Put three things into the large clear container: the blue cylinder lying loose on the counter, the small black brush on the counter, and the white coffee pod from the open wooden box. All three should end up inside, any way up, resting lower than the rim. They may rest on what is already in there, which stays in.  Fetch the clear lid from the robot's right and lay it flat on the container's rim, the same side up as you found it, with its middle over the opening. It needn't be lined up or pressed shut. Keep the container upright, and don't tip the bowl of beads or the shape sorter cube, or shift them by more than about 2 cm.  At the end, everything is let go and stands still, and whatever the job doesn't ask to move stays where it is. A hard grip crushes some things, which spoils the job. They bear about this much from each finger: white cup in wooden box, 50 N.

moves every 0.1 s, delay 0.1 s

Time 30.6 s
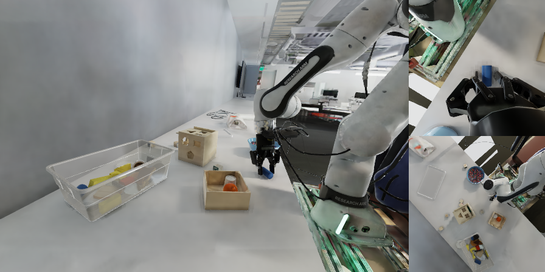C517 R569587412509595472405500468055e631446371

R500498500
hold
hold
hold
hold
hold
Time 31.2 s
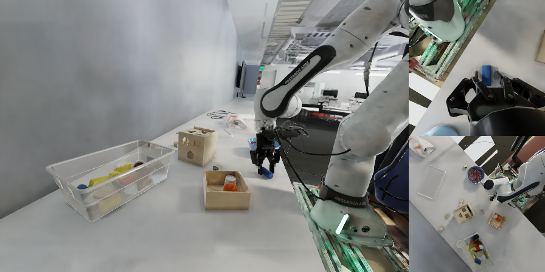C517 R569587412509596472405499468055e631446370

hold
hold
R500500500500500499460
R500500500500500499460
R500500500500500499460
R501500501500501499460
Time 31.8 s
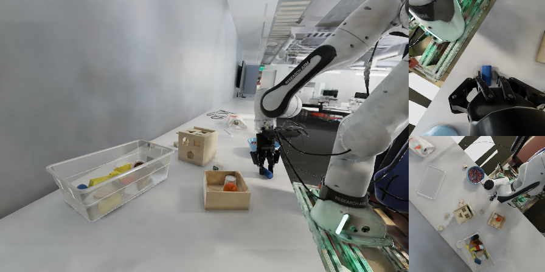C517 R569587412509596472405499467037e631446370

R501500501500501499468
R501500501500501499471
R501500501500501499471
R501500501500501499471
hold
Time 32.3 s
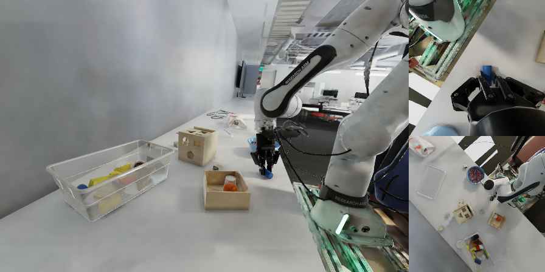C517 R568587412509596472405499468028e631446370

hold
hold
hold
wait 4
R496489503
R493477506
